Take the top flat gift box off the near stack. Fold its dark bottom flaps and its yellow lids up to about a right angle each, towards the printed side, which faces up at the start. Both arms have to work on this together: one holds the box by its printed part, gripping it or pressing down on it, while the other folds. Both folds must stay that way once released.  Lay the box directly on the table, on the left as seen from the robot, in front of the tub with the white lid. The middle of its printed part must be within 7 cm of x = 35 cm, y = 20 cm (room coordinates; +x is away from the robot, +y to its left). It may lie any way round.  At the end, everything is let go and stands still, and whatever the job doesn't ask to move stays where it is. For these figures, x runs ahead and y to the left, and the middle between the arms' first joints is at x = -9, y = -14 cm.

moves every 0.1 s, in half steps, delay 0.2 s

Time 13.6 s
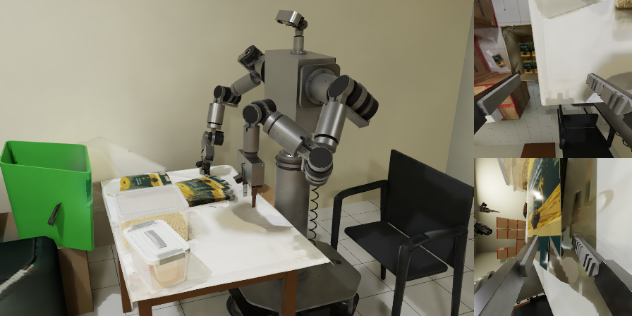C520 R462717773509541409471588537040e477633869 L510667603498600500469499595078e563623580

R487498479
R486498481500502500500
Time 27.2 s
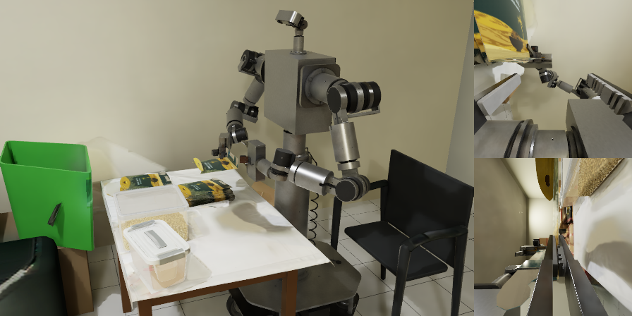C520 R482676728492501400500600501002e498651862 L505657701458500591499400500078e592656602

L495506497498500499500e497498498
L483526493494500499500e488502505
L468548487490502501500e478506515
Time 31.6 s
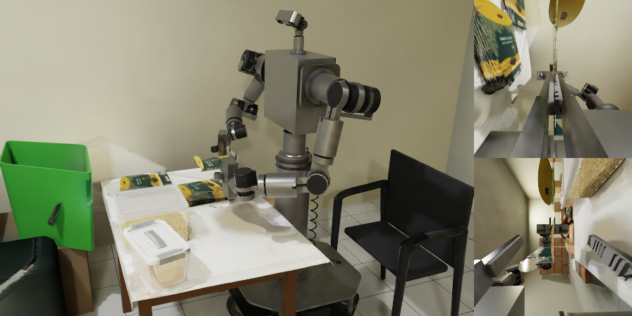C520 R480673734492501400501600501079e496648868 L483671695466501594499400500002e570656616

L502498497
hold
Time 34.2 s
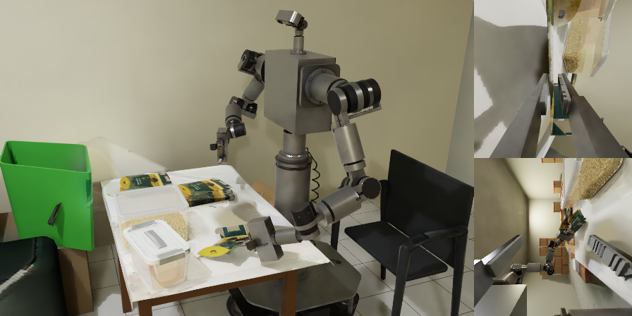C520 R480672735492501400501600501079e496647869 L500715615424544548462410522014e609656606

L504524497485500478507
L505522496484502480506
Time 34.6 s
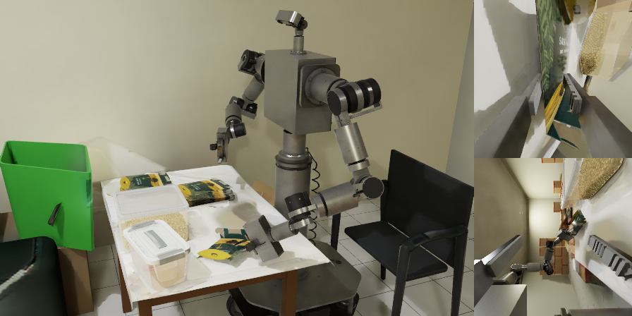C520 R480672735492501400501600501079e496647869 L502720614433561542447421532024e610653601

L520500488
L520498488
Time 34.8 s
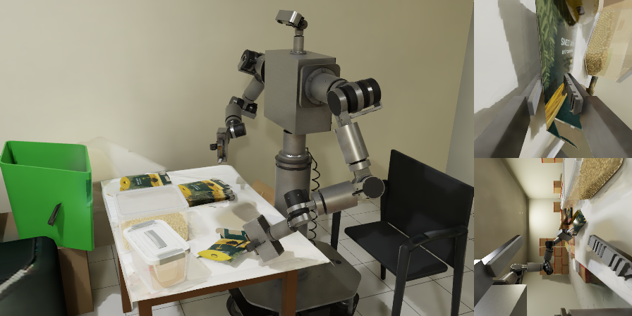C520 R480672735492501400501600501079e496647869 L503720613433562541447421532024e610653600

L517492491500500500509
L514484492500500500509
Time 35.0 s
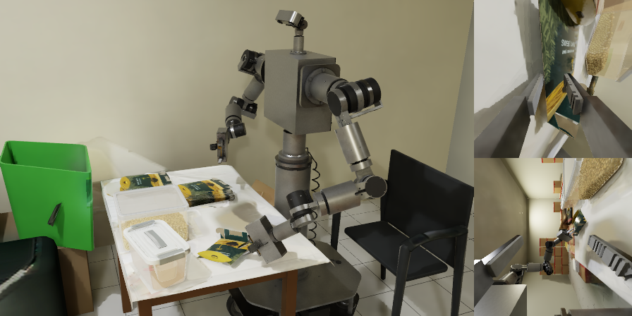C520 R480672735492501400501600501079e496647869 L505720611433562541447422533028e612652600

L510480494500500500513
L509478496500500500512
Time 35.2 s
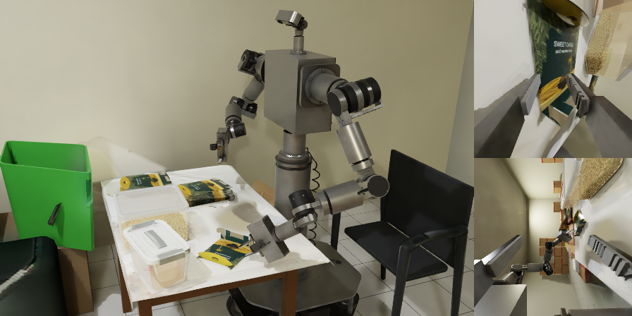C520 R480672735492501400501600501079e496647869 L506718610433562541447421533033e614651599

L509478496500500500514
L507478495500500500511
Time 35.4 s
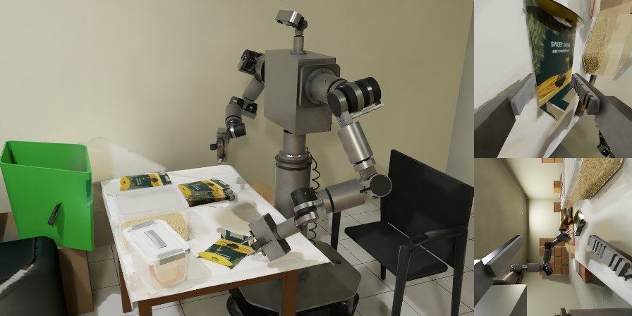C520 R480672735492501400501600501079e496647869 L507716610433562541447421532045e615650598

L507478495500500500513
L509478496500500500511
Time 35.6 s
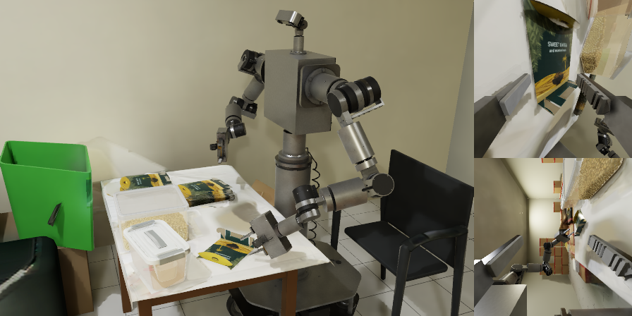C520 R480672735492501400501600501079e496647869 L508713610433562541447421532056e617649598

L509478496500500500514
L507478495500500500511
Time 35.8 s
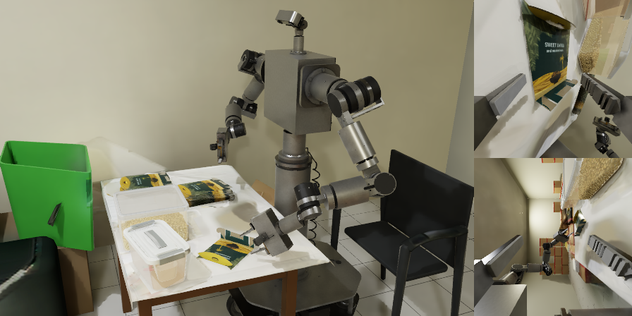C520 R480672735492501400501600501079e496647869 L509710609433561541447421532067e618648597

L504488497
hold
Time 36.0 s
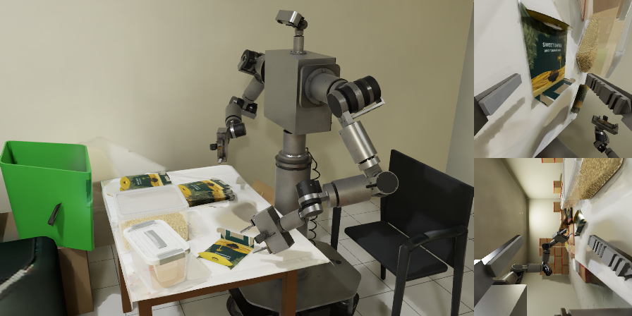C520 R480672735492501400501600501079e496647869 L510708609433561541448421532078e619647596

hold
hold
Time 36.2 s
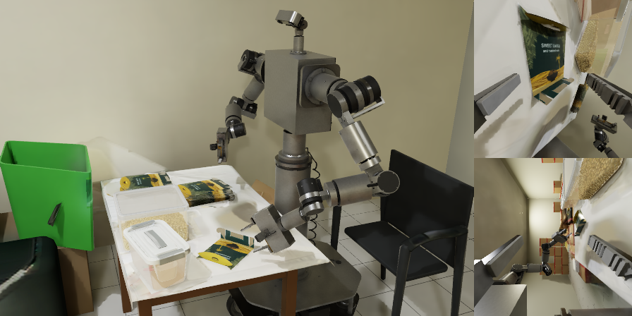C520 R480672735492501400501600501079e496647869 L510708608433561541448421532078e620647596

hold
hold
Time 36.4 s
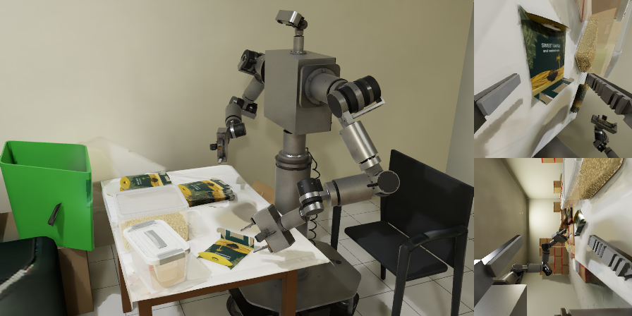C520 R480672735492501400501600501079e496647869 L510708608433561541448421532078e620647596

hold
hold
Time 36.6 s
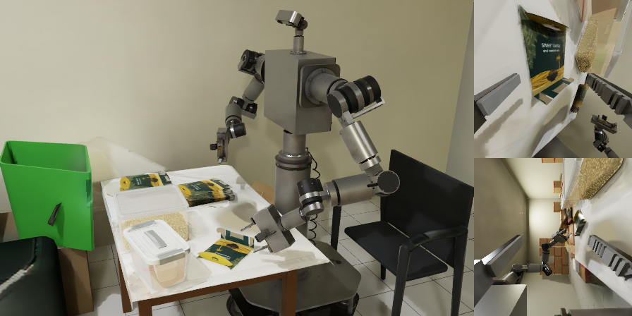C520 R480672735492501400501600501079e496647869 L510708608433561541448421532078e620647596

hold
hold
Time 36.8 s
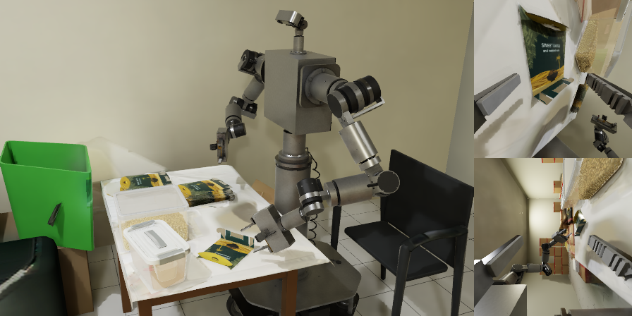C520 R480672735492501400501600501079e496647869 L510708608433561541447421532078e620647596

hold
hold
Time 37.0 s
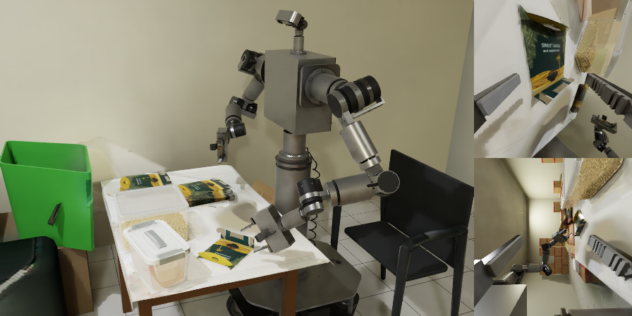C520 R480672735492501400501600501079e496647869 L510708608433561541447421532078e620647596

hold
hold
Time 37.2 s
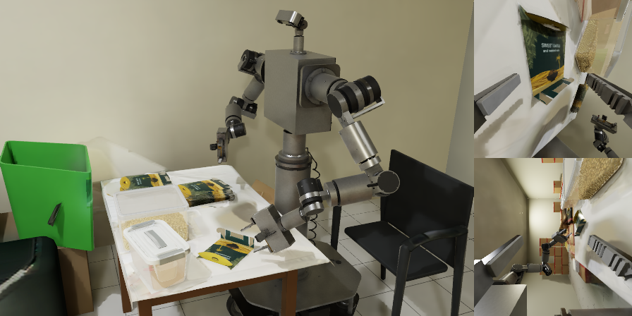C520 R480672735492501400501600501079e496647869 L510708608433561541447421532078e620647596

done
